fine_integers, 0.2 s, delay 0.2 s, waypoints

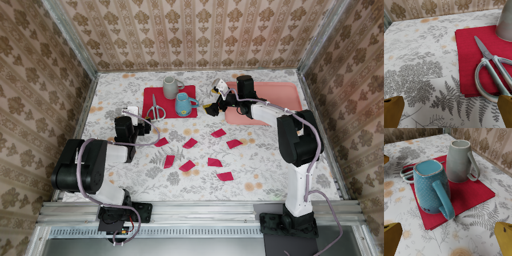R 482 7 114, 33 85 -40, 93 -36 1, 93. L 381 338 71, 89 16 -43, 13 -99 -12, 93. Camera -93 20 851, 49 6 -87, 8 -100 -2
48198,735,11365,-18249,-12598,-11938,9300,38074,33814,7070,-25267,-675,-15698,9300

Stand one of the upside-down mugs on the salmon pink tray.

47929,3923,10965,-16994,-13797,-10734,9300,38076,33813,7074,-25266,-675,-15700,9300
